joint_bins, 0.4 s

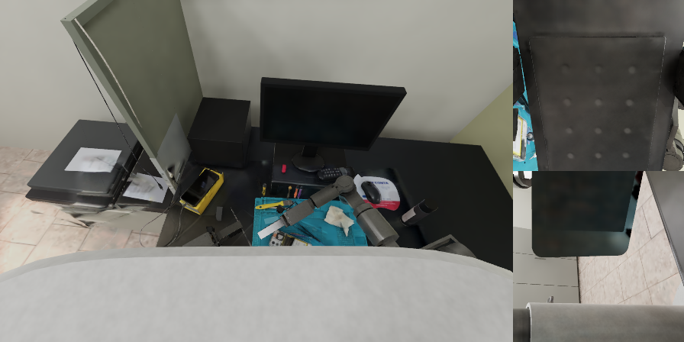R joints 125 -83 -119 -47 91 95 -33, 313 -29 167, -41 85 -34, 41 -16 -90, 94. L joints -69 -80 132 -81 30 -36 -99, 332 64 162, 50 -87 5, -18 -5 98, 72. Torso joints 371. Base. Camera 63 0 910, 56 0 -83, 0 -100 0

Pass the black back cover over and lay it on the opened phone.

127 127 130 133 132 129 125 254 121 125 128 143 128 109 133 181 128 128 128 128
